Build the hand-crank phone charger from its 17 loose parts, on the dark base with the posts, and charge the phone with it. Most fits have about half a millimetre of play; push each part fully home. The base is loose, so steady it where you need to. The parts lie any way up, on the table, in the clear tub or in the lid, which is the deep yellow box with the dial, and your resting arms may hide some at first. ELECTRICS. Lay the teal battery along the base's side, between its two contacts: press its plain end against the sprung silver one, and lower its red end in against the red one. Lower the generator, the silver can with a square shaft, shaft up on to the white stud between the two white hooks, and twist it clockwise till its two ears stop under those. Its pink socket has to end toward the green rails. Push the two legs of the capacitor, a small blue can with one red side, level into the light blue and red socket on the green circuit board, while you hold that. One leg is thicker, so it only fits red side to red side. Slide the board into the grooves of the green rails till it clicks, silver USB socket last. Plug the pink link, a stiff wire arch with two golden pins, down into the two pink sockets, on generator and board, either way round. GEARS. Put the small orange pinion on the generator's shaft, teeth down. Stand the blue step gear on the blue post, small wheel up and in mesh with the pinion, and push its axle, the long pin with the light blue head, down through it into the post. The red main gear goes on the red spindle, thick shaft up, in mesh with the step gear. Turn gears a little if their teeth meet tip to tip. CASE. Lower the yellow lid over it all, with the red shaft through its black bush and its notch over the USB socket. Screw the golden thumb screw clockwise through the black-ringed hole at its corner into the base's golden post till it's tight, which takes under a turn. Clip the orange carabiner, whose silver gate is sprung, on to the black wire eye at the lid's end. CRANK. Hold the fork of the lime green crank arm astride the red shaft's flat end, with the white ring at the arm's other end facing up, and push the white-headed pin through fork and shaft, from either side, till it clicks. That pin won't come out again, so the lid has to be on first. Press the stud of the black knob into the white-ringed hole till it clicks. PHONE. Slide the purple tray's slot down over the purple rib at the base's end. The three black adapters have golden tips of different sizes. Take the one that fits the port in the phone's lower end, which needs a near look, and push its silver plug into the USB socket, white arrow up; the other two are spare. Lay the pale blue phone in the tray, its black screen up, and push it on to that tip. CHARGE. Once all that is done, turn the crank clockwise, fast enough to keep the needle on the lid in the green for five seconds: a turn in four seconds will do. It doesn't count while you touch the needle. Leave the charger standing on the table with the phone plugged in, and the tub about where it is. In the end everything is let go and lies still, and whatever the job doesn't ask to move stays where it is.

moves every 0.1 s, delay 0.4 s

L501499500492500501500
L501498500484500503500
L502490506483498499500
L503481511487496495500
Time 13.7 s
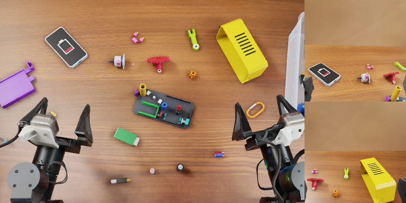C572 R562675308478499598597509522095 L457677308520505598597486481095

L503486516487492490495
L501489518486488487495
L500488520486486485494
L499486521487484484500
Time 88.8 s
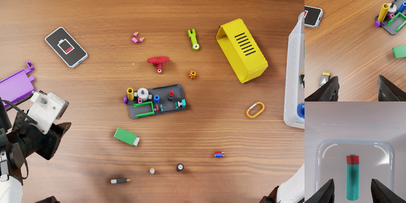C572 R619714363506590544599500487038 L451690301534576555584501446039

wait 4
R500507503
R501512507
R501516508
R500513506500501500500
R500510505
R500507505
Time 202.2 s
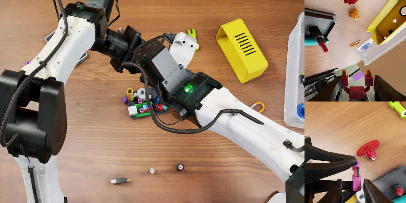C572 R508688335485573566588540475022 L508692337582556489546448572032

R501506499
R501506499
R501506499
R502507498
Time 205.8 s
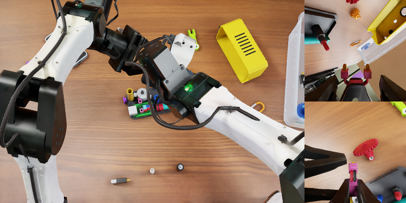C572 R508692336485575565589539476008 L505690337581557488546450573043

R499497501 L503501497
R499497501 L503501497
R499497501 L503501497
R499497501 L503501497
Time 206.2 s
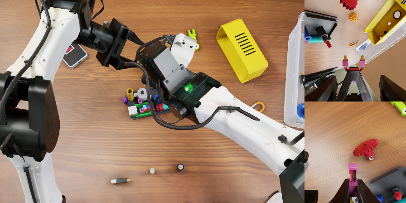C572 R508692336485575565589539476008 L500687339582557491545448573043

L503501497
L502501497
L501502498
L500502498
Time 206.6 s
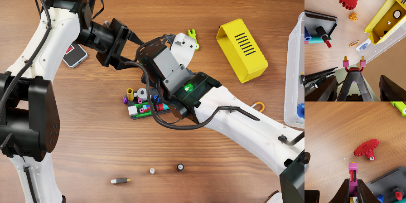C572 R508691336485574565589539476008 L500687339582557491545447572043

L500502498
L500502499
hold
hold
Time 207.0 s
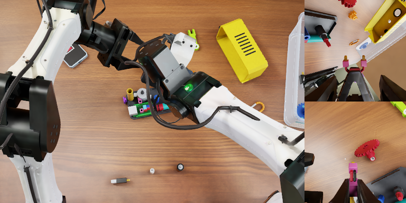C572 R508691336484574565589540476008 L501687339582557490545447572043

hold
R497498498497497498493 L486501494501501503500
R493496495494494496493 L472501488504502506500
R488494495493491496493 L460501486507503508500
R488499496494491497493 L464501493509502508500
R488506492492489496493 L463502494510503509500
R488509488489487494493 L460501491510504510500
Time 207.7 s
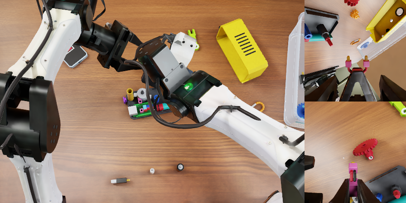C572 R509690336486576563589537475008 L500687337581557489546448572043

R486509487488485494493 L455500489511505511500
R484508487488485494493 L451499490513505512500
R484508487488485494493 L451499489513505512500
R484508487488485494493 L452500488513506512500
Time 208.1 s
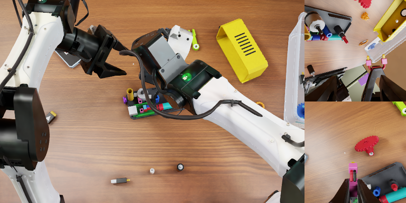C572 R507687334486581557592532478008 L490686332578562491551447568043

R484508486487484494493 L452502486513506513500
R484509485486483494493 L452503484513507514500
R485509487488484495493 L458503484511506513500
R485511486487483495493 L460504485513507515500
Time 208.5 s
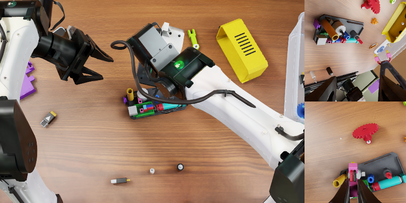C572 R505687331487588545596522485008 L476683329572569496557444560043

R485512485484482493493 L461505484515508517500
R482525483483481492493 L460505482516508518500
R479538481483480493493 L458505483518508519500
R484535482486484495493 L468506488512506515500
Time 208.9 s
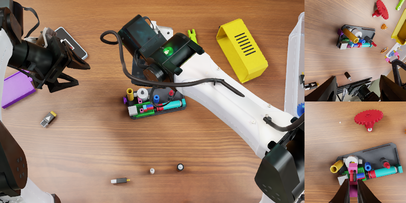C572 R503687328489594531599513495008 L463682324565576503565443550043

R487537484487486495493 L470507489511506514500
R488538486488487496493 L470508488511506514500
R489537487489488496493 L471507488510505513500
R495542487490491497493 L468505486512506515500
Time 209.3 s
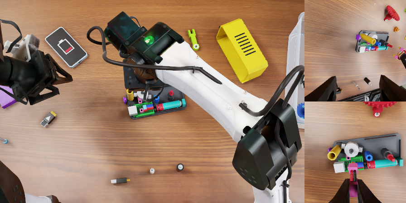C572 R500693324495599514599504509008 L453682318554583514575445536043

R499543489492494498493 L465506485514506517500
R502533489494496499493 L461506482515507519500
R505528487493497497493 L461505481516508519500
R504521489494498498493 L466505480516508519500
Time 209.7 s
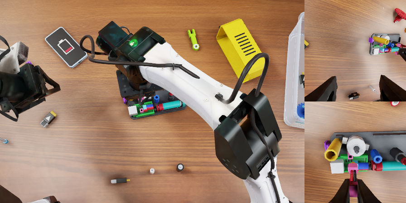C572 R497703322499600505598500519008 L446682314546586523583450525043

R503518490494498498493 L472504479516509518500
R503518490494498498493 L482503481516509518500
R503518490494498498493 L490503484516510518500
R503515491495498498493 L498503486515509516500
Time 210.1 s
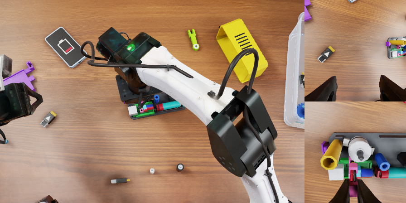C572 R497708321499600503598500521008 L435683308533586538591460513043

R501509494497499499493 L501502488513508513500
R499503497 L501502490510506510500
L500502495506504506500
L499500497506503506500
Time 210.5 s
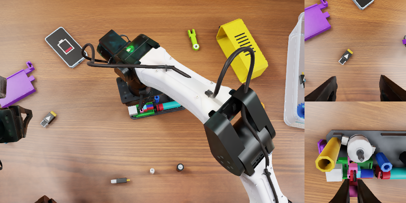C572 R498711320501600500597499522008 L431683301520583553597477500043

L498499497506502506500
L498497496507502507500
L498497496507502507500
L498498496506502506500
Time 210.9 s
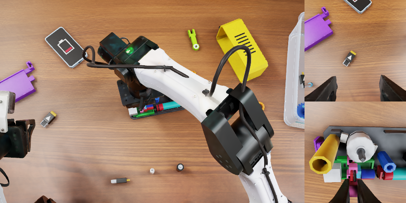C572 R498713319501600498597499523008 L432683298515578561599488492043

L498499498504502503500
L497500501
L497502502
L496502501
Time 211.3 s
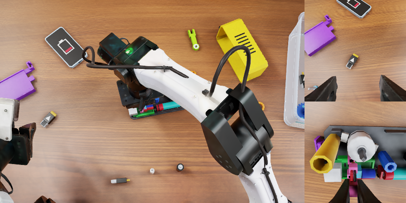C572 R498713319501600498597499523008 L433682296510573568599497489043

L496503501
L496502501
L497503501
L497502501
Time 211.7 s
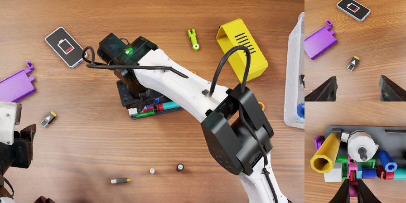C572 R498713319501600498597499523008 L433681295510570570599500487043

L498501501
hold
hold
hold
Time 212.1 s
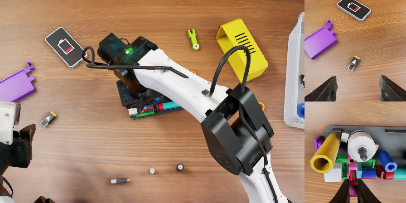C572 R498713319501600498597499523008 L433681295510571570599499487043

R500500500501501501493
R499500500502502503493
R499499499502503503493
R498497499502504504493
R498498499502504503493
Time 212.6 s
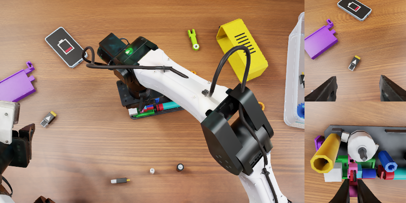C572 R497713319501600499597499523008 L432681296510571570599499487043

R499500500501503502493
R500499500
R499497501
R500497501
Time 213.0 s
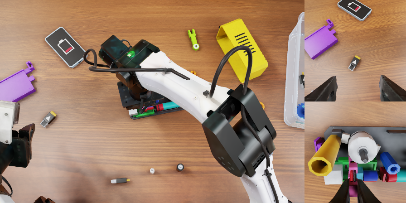C572 R497714319499600500598501521008 L432681296510571570599499487043

R500496501
R500496501
R500496501
R500496501
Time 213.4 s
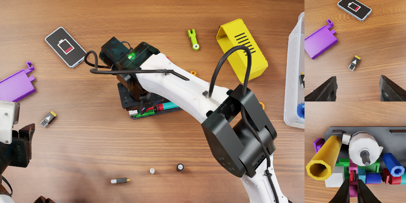C572 R497715318498600500598502520008 L432681296510571570599499487043

R500496501
R500496501
R500496501
R500496501
R500496501
R500496501
R500496501
R500496501
R500496501
R500497501
R500497501
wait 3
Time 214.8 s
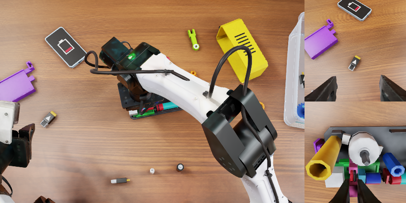C572 R497715318498600500598502519008 L432681296510571570599499487043

hold
R501505500500499499493
R501509500500498498493
R502509500
R503511499499499497493
R504513498498499497493
R505515497498499496493
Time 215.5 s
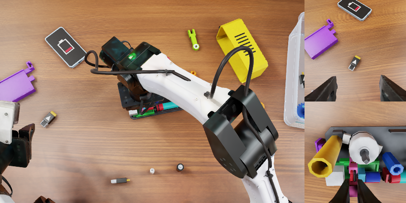C572 R497715318498600501598502519008 L432681296510571570599499487043

R505515497498499496493
R506517496497499496493
R507518495496499495493
R507518495496499495493
R506517495497499495493
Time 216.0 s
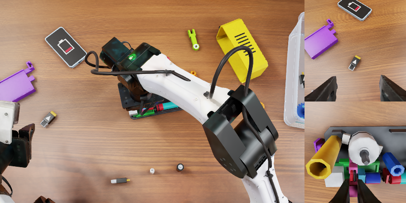C572 R497715318498600501598502519008 L432681296510571570599499487043

R506517495497499495493
R507517495497499495493
R506517495497499495493
R507517495496499495493
R506516495497499495493
R505516496497499496493
R505516496497499496493
R502508499499499498493
R499499501500500500493
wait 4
R499500501500500500516
R499500501500500500516
R499500501500500500511
R498499502
R498498502
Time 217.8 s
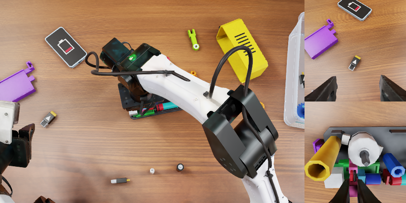C572 R497716318498600501598502519010 L432681296510571570599499487043

R498498502
R498498502
R498498502
R498486502
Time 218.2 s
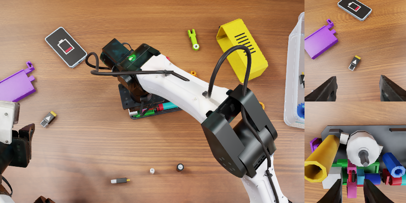C572 R498716318498600500598502519023 L432681296510571570599499487043

R499475501
R498478503
R497485503503500503500
R498489503503500503500
R499490501
R499490501
R500490501
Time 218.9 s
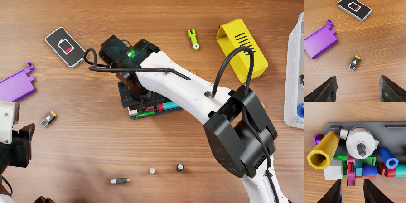C572 R498713318500600499598501519023 L432681296510571570599499487043

R500490501
R500491501
R500494500
hold
R501502499
R501503499
R501502499
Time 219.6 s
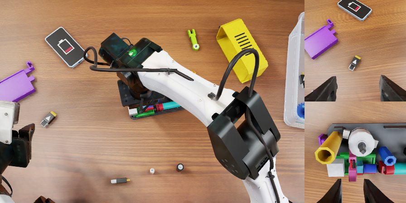C572 R497710318498600501598502519023 L432681296510571570599499487043

R501502499
hold
hold
hold
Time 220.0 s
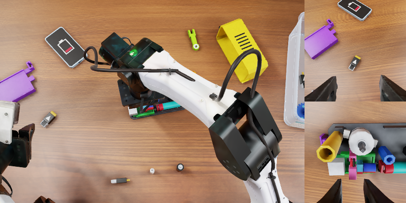C572 R497710318497600501598502519023 L432681296510571570599499487043

R511495508500498499500
R523490516500495499500
R532485523500493499500
R529484522501493500500
R527486523501491500505
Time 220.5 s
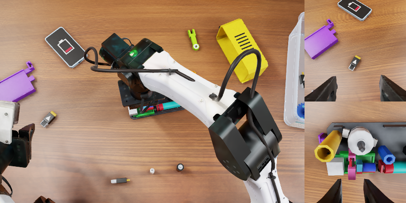C572 R498710318498600501598502520023 L432681296510571570599499487043

R528488523502489500505
R531490526502487500500
R524490522502490500500
R524492521502489500500
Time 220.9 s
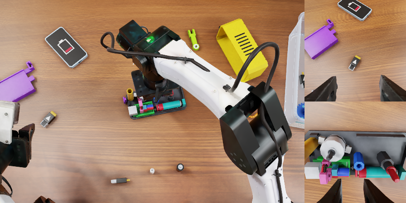C572 R507708324499600499597501523024 L432681296510571570599499487043

R527494523501488500500
R531495527501487500500
R524495523501491500500
R521498521501490500500
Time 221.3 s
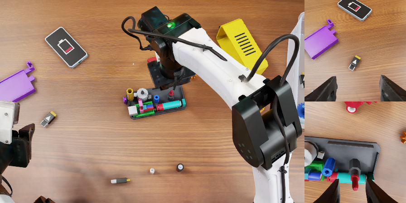C572 R517708330500600499595501531027 L432681296510571570599499487043

R520501518500490499500
R519503518500490499500
R519504518500492499500
R517506515499493499500
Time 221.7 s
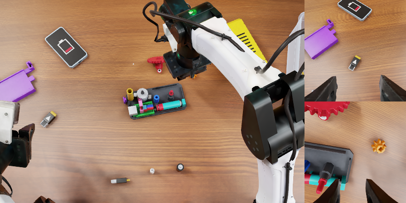C572 R526706336499600500592501539027 L432681296510571570599499487043

R512507512498494499500
R506512509498495499500
R503516507498497499500
R501518504498498499500
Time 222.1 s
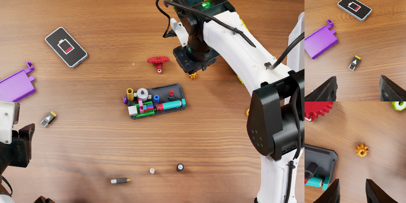C572 R532705340499600501589500546027 L432681296510571570599499487043

R501520504
R502523501497499498500
R503524498496499498500
R504522497495500498500
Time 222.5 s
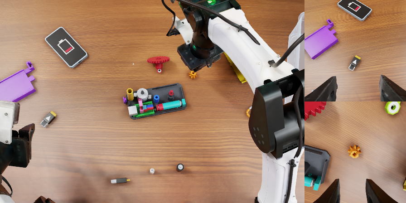C572 R534705342499600502587500550027 L432681296510571570599499487043

R504519497495500498500
R503517498495500498500
R503517498495500498500
R503517498495500498500
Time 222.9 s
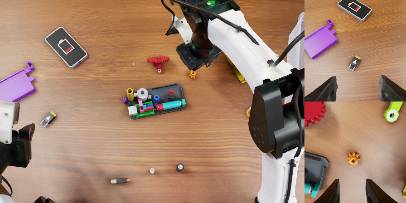C572 R533707344498600505586499551027 L432681296510571570599499487043

R503513498496500498500
R502506500
hold
hold
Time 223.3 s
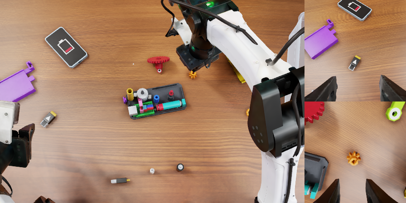C572 R533709343499600503586500551027 L432681296510571570599499487043

R500499502
R500498502
R500498502
R499498502
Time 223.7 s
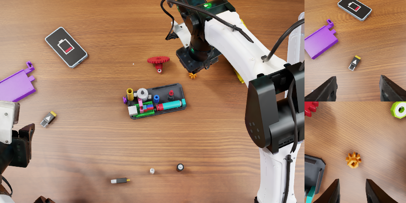C572 R534712343500600500586500551027 L432681296510571570599499487043

R499498502
R499498501
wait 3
R500508499
R500515499500501501500
R501520496
R503522492497501500500
R504522491496501499500
R503519492497501500500
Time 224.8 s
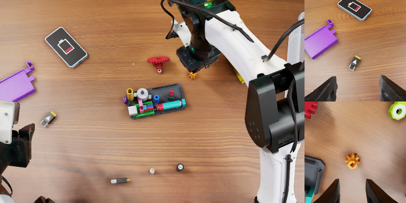C572 R534711344499600502586500551027 L432681296510571570599499487043

R502518492497501500500
R502518492497501500500
R502518492497501500500
R502518492497501500500
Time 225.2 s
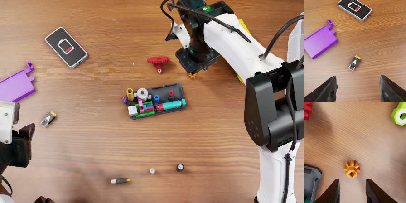C572 R534715345499600502586500551027 L432681296510571570599499487043

R503515492497501500500
R503512492497501500500
R502510492497501500500
R502509492
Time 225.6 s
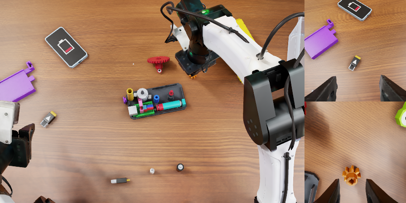C572 R534719345499600502586500551027 L432681296510571570599499487043

R502509492
R501507494
R500504497
R500502498
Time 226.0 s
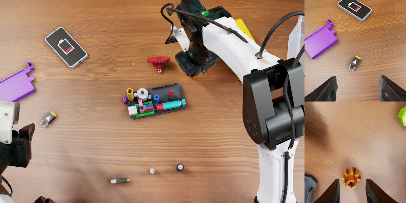C572 R534720344499600502586500551027 L432681296510571570599499487043

hold
hold
hold
hold
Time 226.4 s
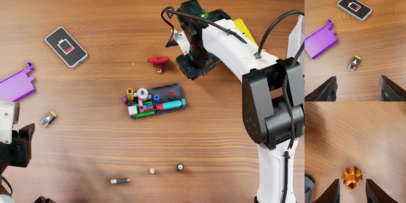C572 R535722343500600500586500551027 L432681296510571570599499487043

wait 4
R499499500500500500473
R500499501500500500473
R500499501500500500489
R500499501500500500489
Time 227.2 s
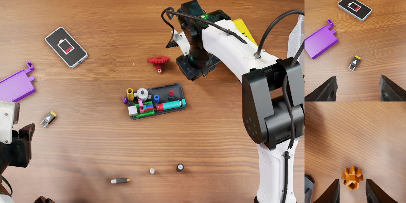C572 R535722343500600500586500550027 L432681296510571570599499487043

R500499501500500500489
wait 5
R499499501
R499499502
R499499502
R499499502
R499499501
hold
hold
R492483498501500500490
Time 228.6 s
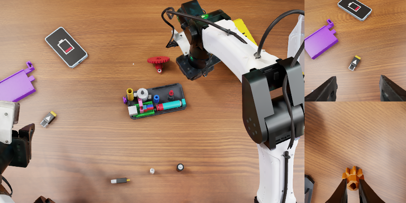C572 R535722343500600500587500550012 L432681296510571570599499487043

R485467496502501500490
R474465492504504501490
R463468489505506502490
R462470486505507502490
R461468486505510502490
R462467486505511502490
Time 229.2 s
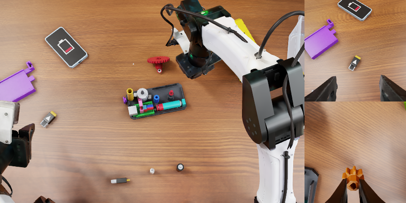C572 R534719342501600498587501549012 L432681296510571570599499487043

R464468488506511502490
R463470487506511502490
R463472485504512501490
R465475485504511501490
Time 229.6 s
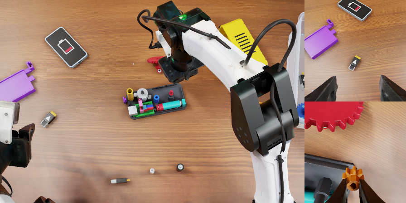C572 R522715336501600497590500544012 L432681296510571570599499487043

R467482487504510501490
R474490487502510500490
R478494489501509500490
R482497490501507499490
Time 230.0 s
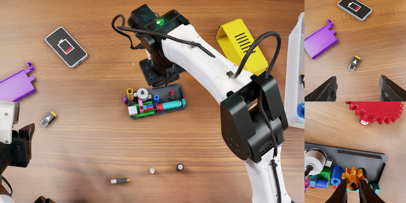C572 R510708331500600499594500535012 L432681296510571570599499487043

R487499492501505499490
R492503495501503499490
R497507498
R499510498
